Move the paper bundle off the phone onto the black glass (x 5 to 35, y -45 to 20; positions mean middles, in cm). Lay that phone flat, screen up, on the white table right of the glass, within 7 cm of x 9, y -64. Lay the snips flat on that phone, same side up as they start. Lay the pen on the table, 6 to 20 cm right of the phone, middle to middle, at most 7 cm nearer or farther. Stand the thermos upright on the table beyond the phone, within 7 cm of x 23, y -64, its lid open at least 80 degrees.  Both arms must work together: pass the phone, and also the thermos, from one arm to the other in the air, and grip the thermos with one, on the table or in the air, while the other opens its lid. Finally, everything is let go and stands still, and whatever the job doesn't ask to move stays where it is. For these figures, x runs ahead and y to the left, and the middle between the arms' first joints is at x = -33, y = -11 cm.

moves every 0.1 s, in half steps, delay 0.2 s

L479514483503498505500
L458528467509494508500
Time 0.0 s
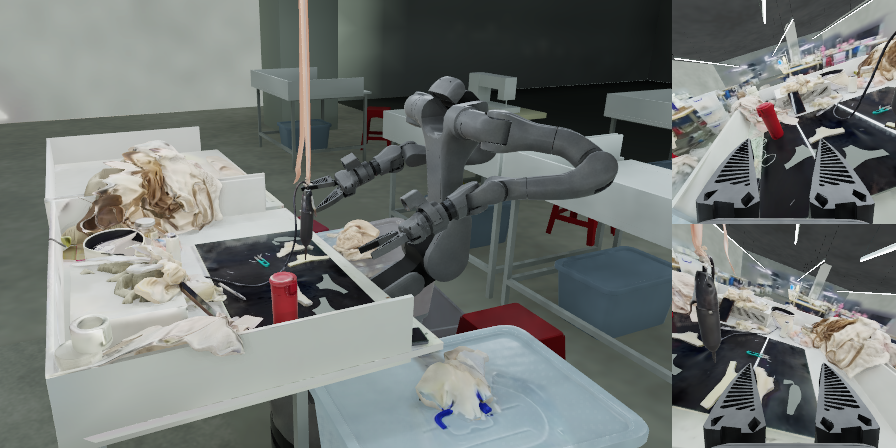C520 R478664739412534467456469585119e638624773 L519667617414540468476524594116e670602617

L445528460510494510500
L459510471504496509500
L459510471504496509500
L452522465508496510500
L444526457510494512500
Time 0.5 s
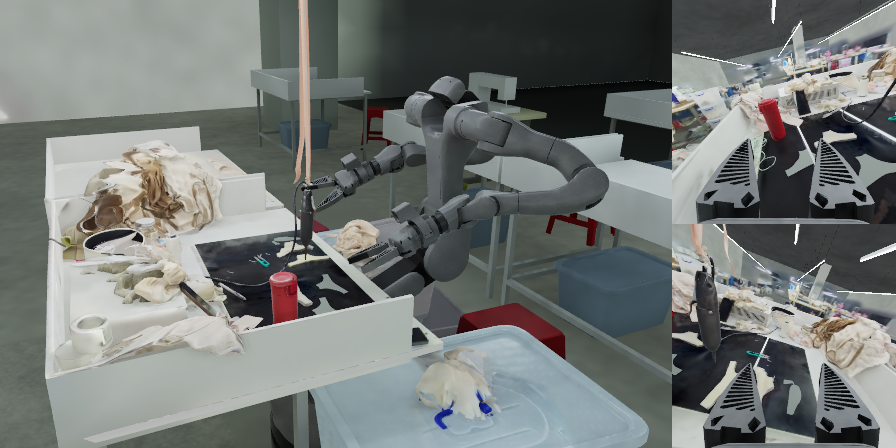C520 R478664739412534467456469585119e638624773 L510675610414538466470516594116e664612615

L459512471506496509500
L460510469504496509500
L452524467508496510500
L446526458510494512500
L461510469506496509500
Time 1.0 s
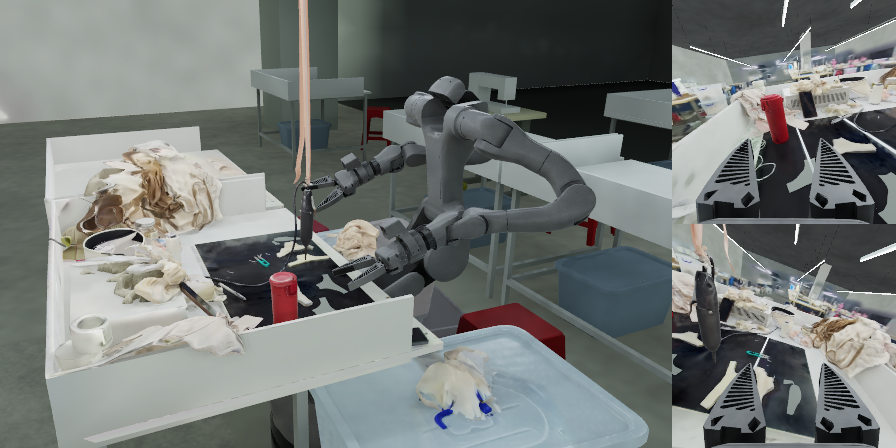C520 R478664739412534467456469585119e638624773 L499683602413534465466508594116e657623614

L460510469504496509500
L450524467508494510500
L445522460508494510500
L460508469504496509500
L466506478503498505500
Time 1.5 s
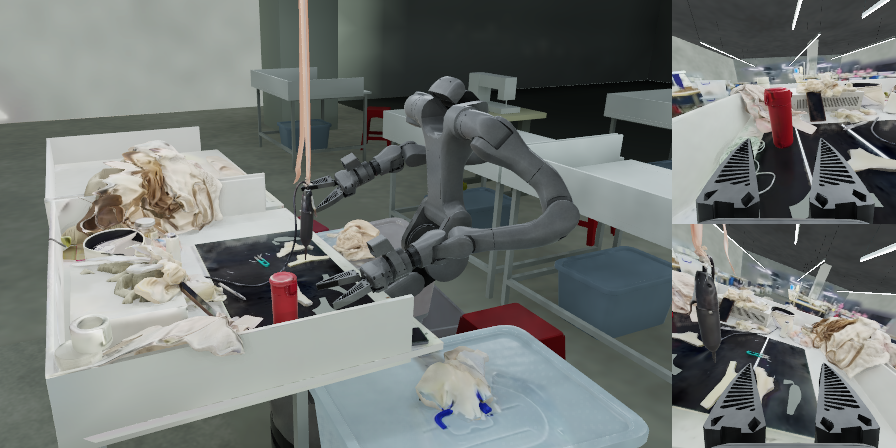C520 R478664739412534467456469585119e638624773 L488690594412530464462499592116e649633614

L466510485
L468512487
L473512490
L477508491
L481506494
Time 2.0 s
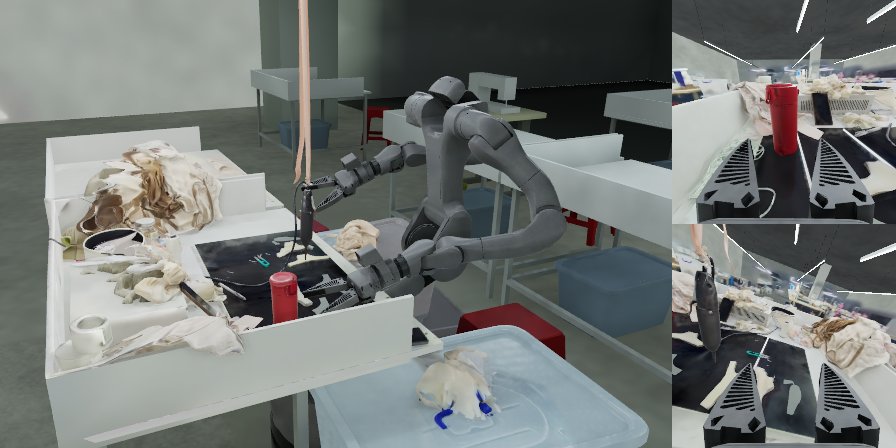C520 R478664739412534467456469585119e638624773 L480693590412529463461497592116e642638614

L484506497
L488506498
L490504498
L490504498
L488504498
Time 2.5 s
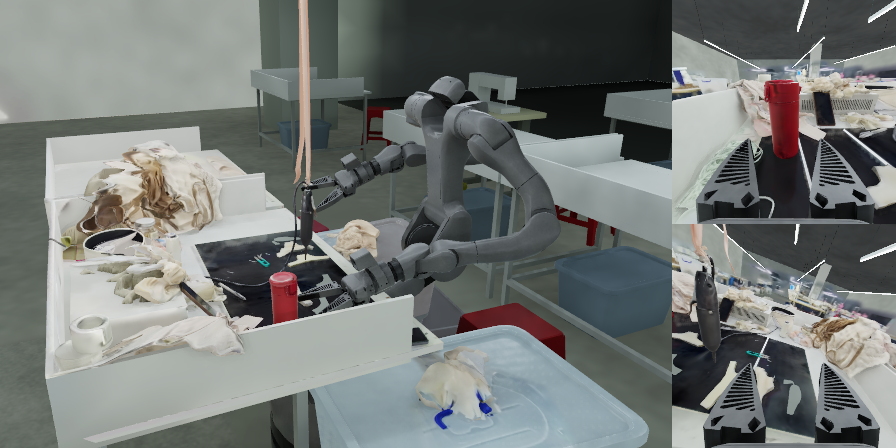C520 R478664739412534467456469585119e638624773 L477695589412529463460497592116e638640614

L490504498
L494502499
hold
hold
hold
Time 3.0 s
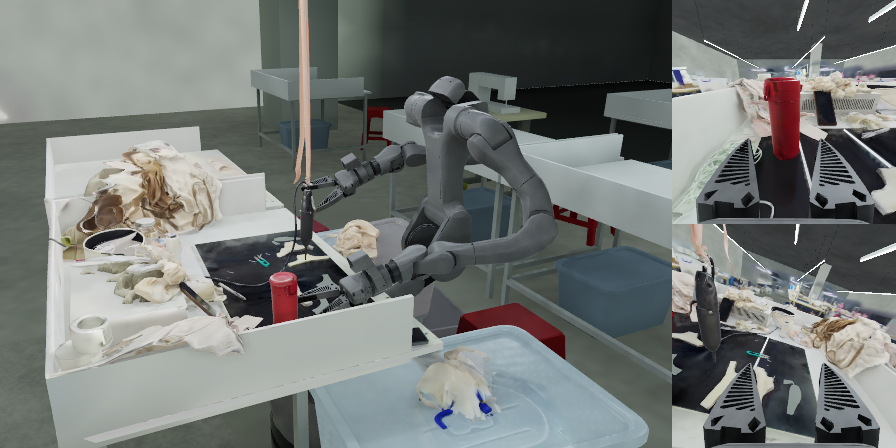C520 R478664739412534467456469585119e638624773 L476695588412529463460497592116e636642614

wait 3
L473504492500498502500
L452508486
L457500483
L465498482
L468504485
L472502486
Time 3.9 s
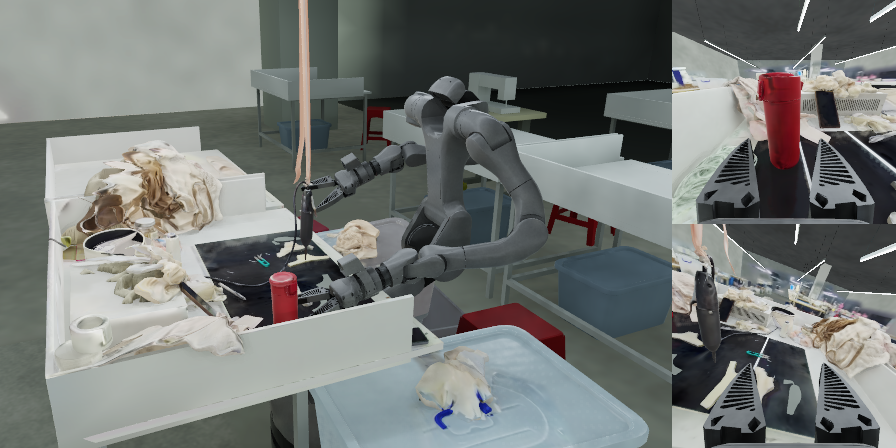C520 R478664739412534467456469585119e638624773 L468697586412528462460497592116e630645614

L483500492
L485500495
L485502495
L485500493
L489500494
